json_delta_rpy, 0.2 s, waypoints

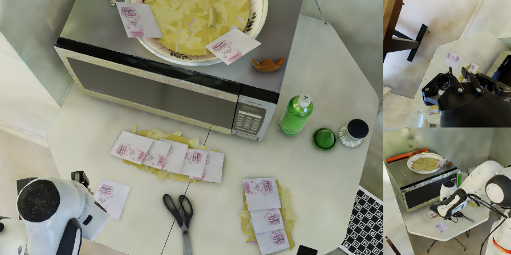R 441 101 181, 15 8 -99, 85 49 17, 37. Camera 372 -212 1218, 31 14 -94, 38 -92 -2

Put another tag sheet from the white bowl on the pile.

{"arm": {"position": {"x": 13.3, "y": 2.3, "z": 42.4}, "rotation": {"roll": 0.5, "pitch": 3.2, "yaw": 9.4}, "grip": 0.41}}
